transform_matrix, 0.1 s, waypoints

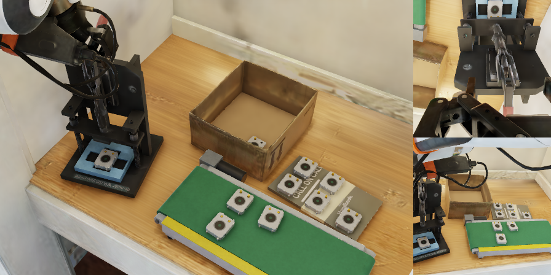R 607 233 309, 28 8 -96, -31 95 -1, 81. Camera 149 -369 899, 54 40 -74, 59 -81 0
matrix: -0.909 -0.308 0.282 0.607 -0.299 0.951 0.076 0.233 -0.292 -0.015 -0.956 0.309; gripper: 0.081

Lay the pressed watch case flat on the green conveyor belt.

matrix: -0.906 -0.308 0.290 0.559 -0.295 0.952 0.088 0.218 -0.303 -0.006 -0.953 0.209; gripper: 0.082
